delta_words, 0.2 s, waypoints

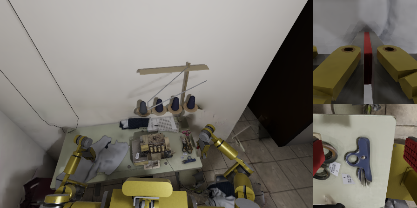R 351 1180 588, 0 100 0, 17 0 -99, 79. L -534 1268 567, 0 100 1, 100 0 -3, 0. Camera 1294, 0 72 70, 100 0 0

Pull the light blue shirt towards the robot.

R down 3 near 2 tipaway 0 open 1 L down 1 near 3 tipnear 1
